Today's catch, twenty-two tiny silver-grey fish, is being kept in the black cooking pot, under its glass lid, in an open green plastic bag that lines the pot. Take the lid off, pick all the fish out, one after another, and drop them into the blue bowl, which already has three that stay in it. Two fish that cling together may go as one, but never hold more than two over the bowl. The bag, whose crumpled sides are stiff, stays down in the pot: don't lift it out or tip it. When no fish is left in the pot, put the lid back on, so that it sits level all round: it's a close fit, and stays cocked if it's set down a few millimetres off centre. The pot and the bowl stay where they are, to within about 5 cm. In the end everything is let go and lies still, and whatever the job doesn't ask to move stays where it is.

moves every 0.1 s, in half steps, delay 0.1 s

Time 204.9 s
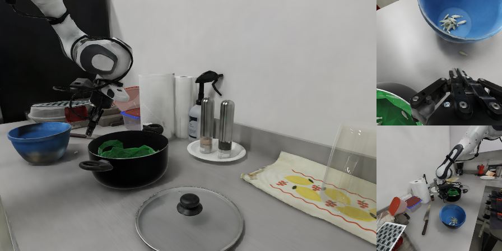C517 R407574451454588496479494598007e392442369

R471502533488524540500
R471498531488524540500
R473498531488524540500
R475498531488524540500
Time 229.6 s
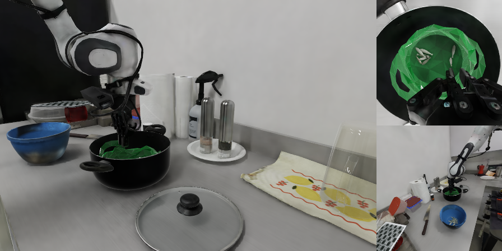C517 R447571424492599507435490575019e393429353

hold
hold
hold
hold
hold
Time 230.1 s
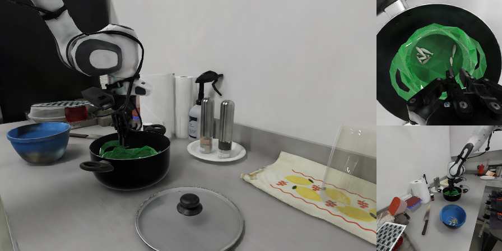C517 R447572424492599507434490575019e394430354

hold
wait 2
R498522502500502500500
R496544502
R494568505502504500500
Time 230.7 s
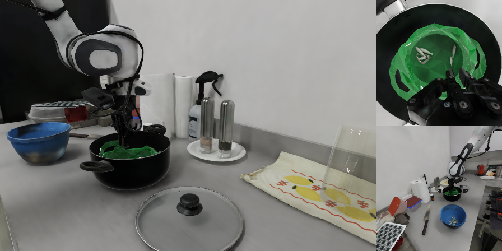C517 R447573424492599507434490575019e394431355

R495586507
R497592508
R497590510
R501562512
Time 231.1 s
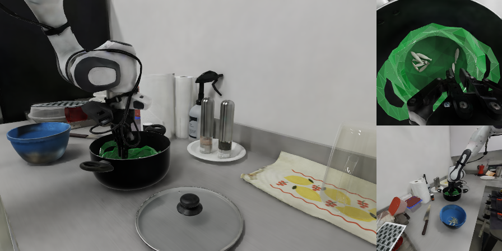C517 R445583424493599508435489575019e397436358

R503536510
R505514510
R505502508
R503498506
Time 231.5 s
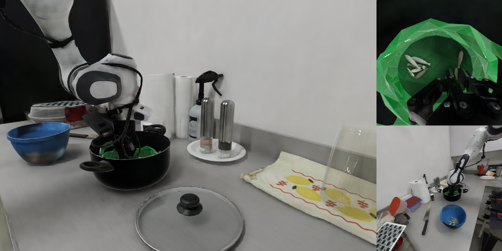C517 R446590425492599508435489575019e400440360

hold
R498504502
R498508500
R498510500
R498514500
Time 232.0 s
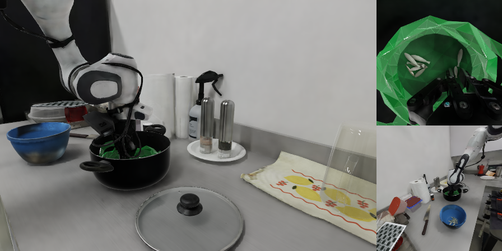C517 R446590426493599508435489575019e400441360

R500514500
R500514502
R500512502
R500510502
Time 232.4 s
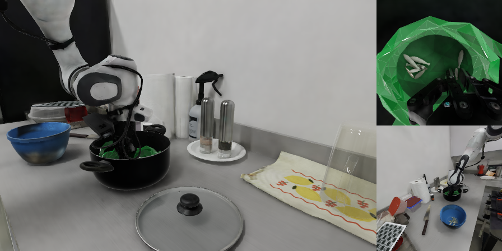C517 R446591425492599508435489575019e400441361

R500510502500502500481
R500510502500502500481
R500510502500502500485
R500508500500502500494
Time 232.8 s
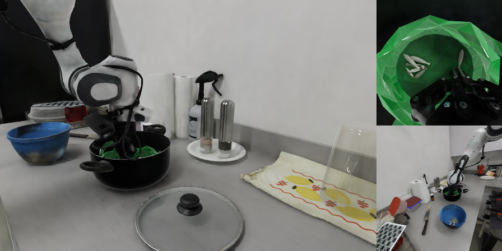C517 R446591426493599508435489575005e400441361

R502484500500502500495
R502458500500502500495
R504424504496502498495
R507394507494502497495
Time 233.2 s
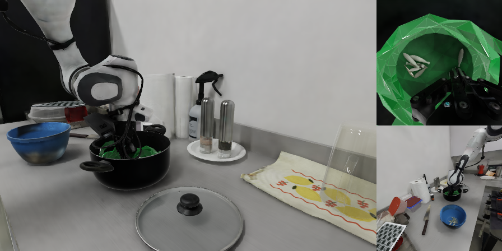C517 R447590427493599509436489576005e399440360

R505362510489502493495
R503342510485500492495
R501344506483500492495
R498356500483500492495
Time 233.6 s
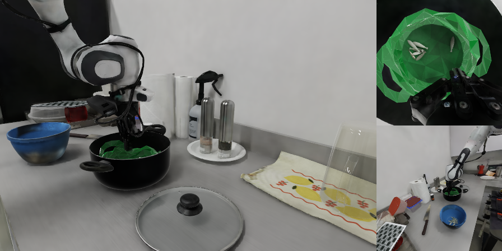C517 R449572432497600505436494576005e393433359

R499400490487500495495
R498442480490500497495
R497472474492500499495
R499488472492500501495
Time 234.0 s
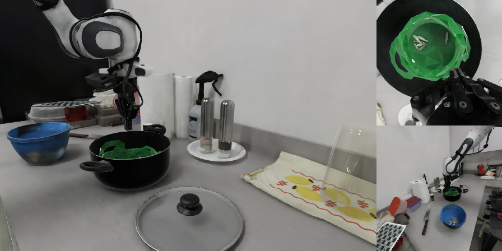C517 R449561434500600503436497577005e388428357

R495490474492500501495
R495490476492500501495
R496488480
R496488486
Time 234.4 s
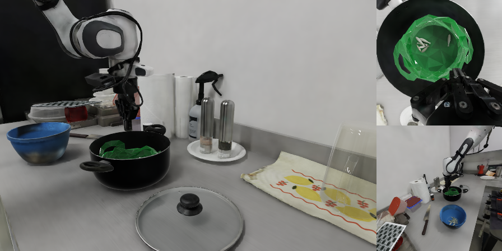C517 R449561431499600500436500577005e388427357

R497488492
R495492494
R496496496
R496500496
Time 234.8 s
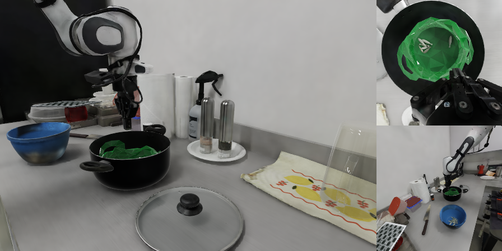C517 R449559430499600499436500577005e387427356

hold
hold
hold
R502500504
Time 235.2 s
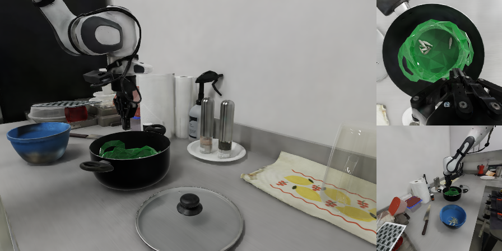C517 R448560430499600499436500577005e386426356

R502500504
R502500504
R502500504
R502500504
R502500504
R477500509502502500495
R453500511502506500495
R425500514502510500495
R407500516502512500495
R399498513502512498495
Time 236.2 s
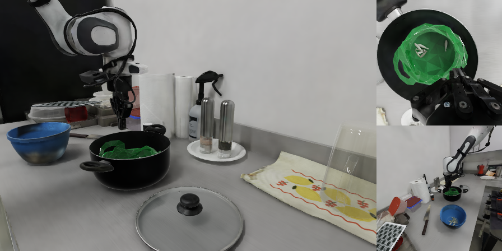C517 R441560432499600499439500579005e384425356

R399496511500512498495
R402496507500514498495
R404496506502514500495
R406496506502514500495
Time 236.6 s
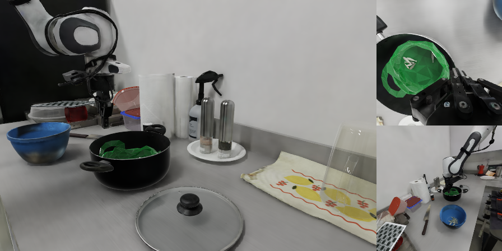C517 R426560435499600499444500583005e379422356

R406496506502514500495
R406496508502514498495
R404496508502514498495
R404496508502514498495
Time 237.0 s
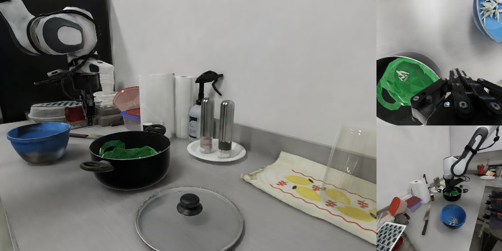C517 R413560436499600499450500587005e373420355

R404496508502514500495
R406496508502514500495
R409496510502514500495
R409498510502514498495
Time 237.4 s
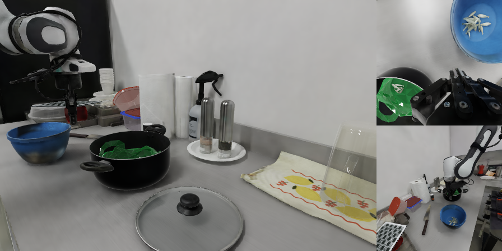C517 R398560438499600499456500590005e368418355

R409498510502514498495
R411508510500514500495
R411516510500514500495
R418532509502514500495
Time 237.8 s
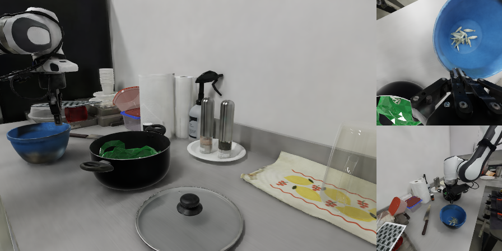C517 R386560440499600499462501592005e365418356

R425546510502514500495
R437566511502514500495
R447582512500514500495
R459594513500514500495
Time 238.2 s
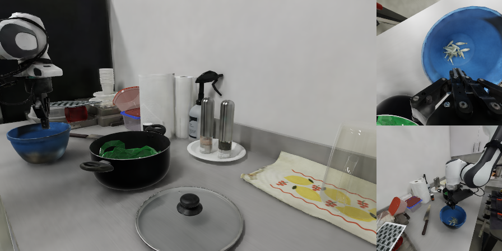C517 R374566441499600500469500595005e362419359

R469598511500514500495
R483572512500510498495
R496544515
R514496517502506496514
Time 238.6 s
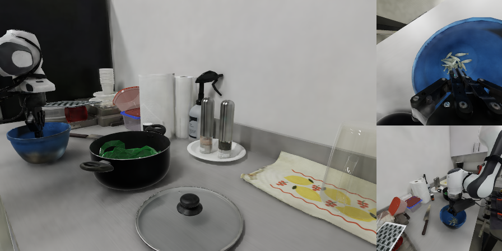C517 R369577440499600499474501597005e361423365

R526458515502508496514
R541432510501510494512
R548416499499510494500
R561416485497512492500
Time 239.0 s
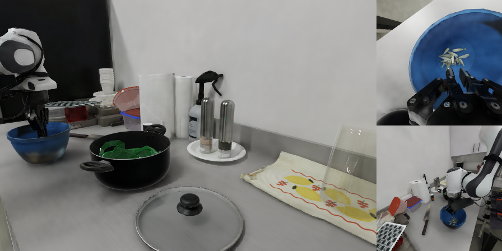C517 R373571442501600501478499598019e361422363

R568422475497512492500
R576442463495512494500
R584458457495512494500
R588476454495512494500
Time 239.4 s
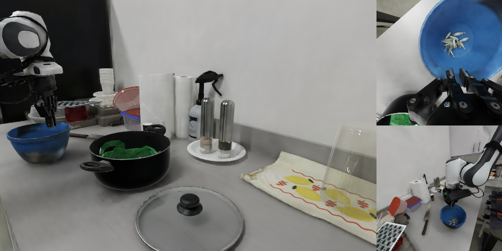C517 R384561440504600501484499599018e361417356

R592488454497510494500
R592496454498510496500
R592498458498510496500
R592498460498510496500
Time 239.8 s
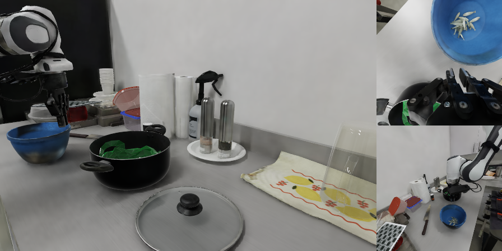C517 R398560434507600500492501600018e364416353

R593498464499508494500
R595498464499506494500
R595498465499506494500
R595500467502506496500
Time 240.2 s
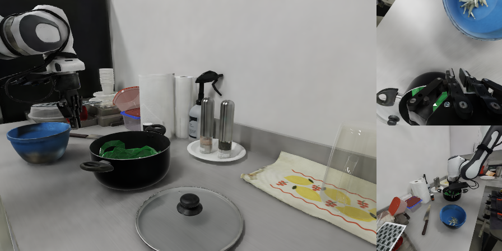C517 R411559428510599498498502600018e367416352

R597500471502506496500
R598500473501506494500
R600502475501506494500
R602504477499506494500
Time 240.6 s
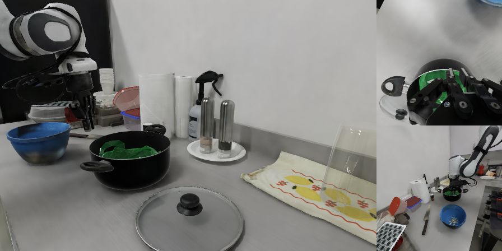C517 R424559423512599498505501600018e370416351

R602508477499506494500
R606514478499506494500
R606520478499504494500
R605530481499504494500
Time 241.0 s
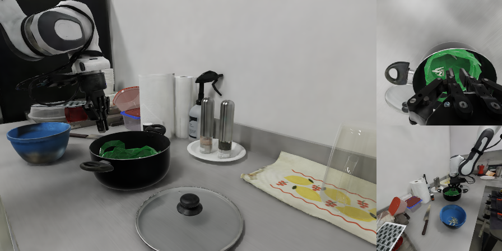C517 R437558418515599498511501599018e373417351

R603540481499504494500
R577536490
R568542493500502496500
R560544497500502496500
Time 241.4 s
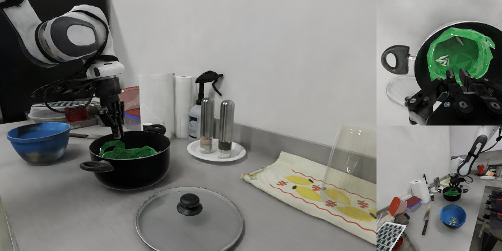C517 R447561414517599497514500599018e377420353

R558544498500502496500
R548538501
R544534501500500496500
R540530502500500498500
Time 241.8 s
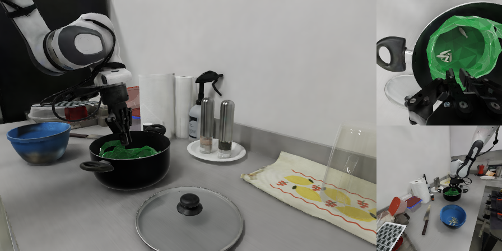C517 R453566412518598496517500599018e381423356

R538528502
R536526502500502498500
R534526502
R532526502
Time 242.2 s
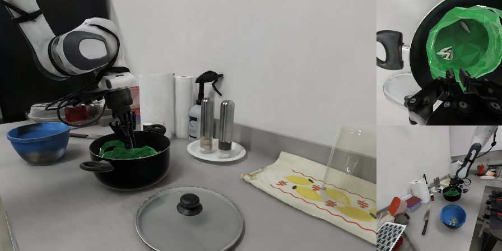C517 R457568411519598496518501598018e382425358

R530526503
R528524503
R525520505
R521516506
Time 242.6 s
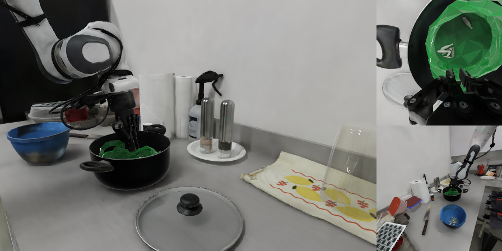C517 R459570410520598495519501598018e383426359

R517514508
R515512508
R513512507
R513512507
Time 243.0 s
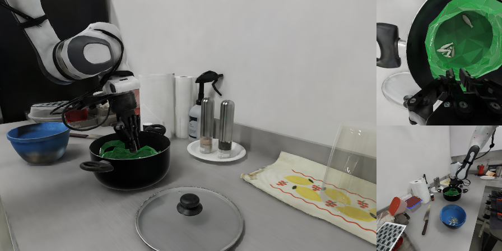C517 R459570411520598496519501598018e384427359

R513512507
R511510505
R506506503
hold
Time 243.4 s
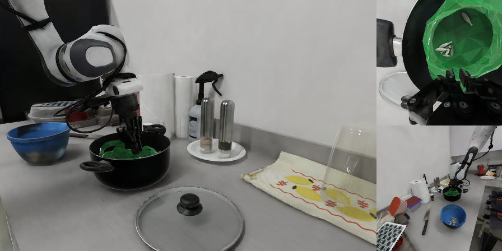C517 R461572411519598496518501598018e385428360

hold
R496496500
R496496498
R496496498
R496496498
R496496498
R496496498
R496496498
R496496498
R500518498
R506542499
R510566499
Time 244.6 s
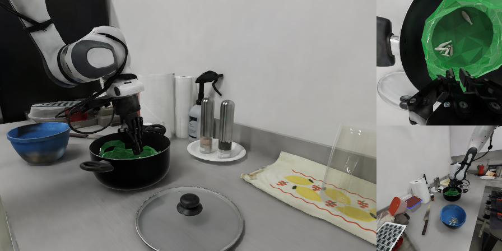C517 R461572411520598496518500598018e386430361

R516588500500498500500
R520598502
R525600507500496498500
R523576510
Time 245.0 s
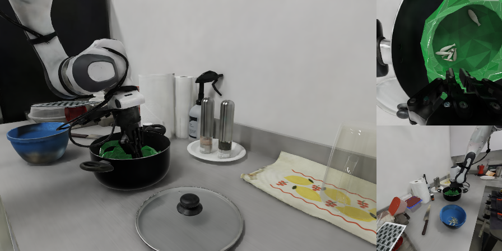C517 R462583410519598496517501599018e389435364

R519552512
R515530512
R511516511
R509510509
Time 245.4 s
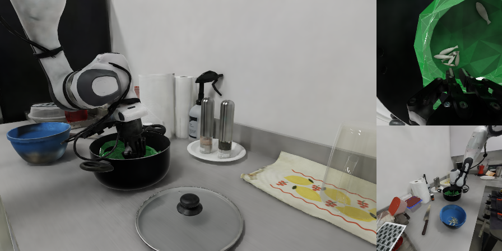C517 R463588411520598496516501599018e391440367

R507512507
R504516504
R502518502
R496514502
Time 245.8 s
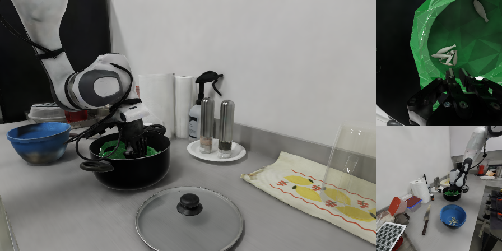C517 R464589411520598496516500599018e392441367

R490508503
R484504504
R480502504
R474500503
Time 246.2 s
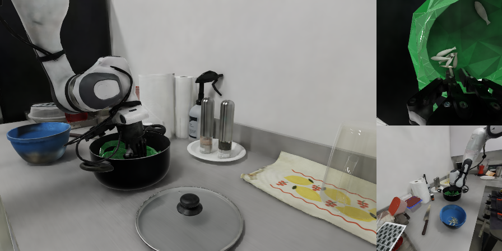C517 R463590412520598497516500599018e392441368

R470500503
R464500502
R460500498
R465500494
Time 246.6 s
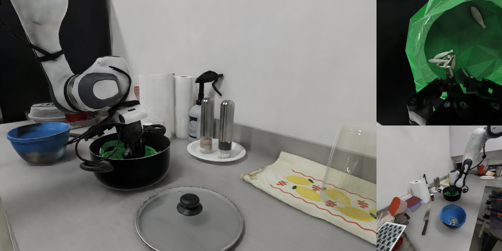C517 R462590414520598497514500599018e391441368

R469502491
R473500489
R472500487
R472500487
